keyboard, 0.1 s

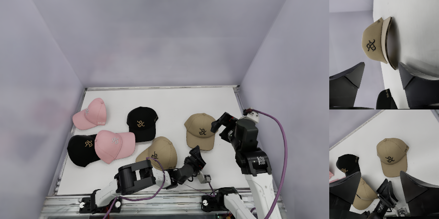R 256 683 368, 3 48 88, 87 41 -25, 88. L 173 929 341, 70 23 67, -14 97 -19, 74. Camera 985, 0 83 56, 100 1 0

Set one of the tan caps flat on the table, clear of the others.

L> d4 f1 w5 k1 x1
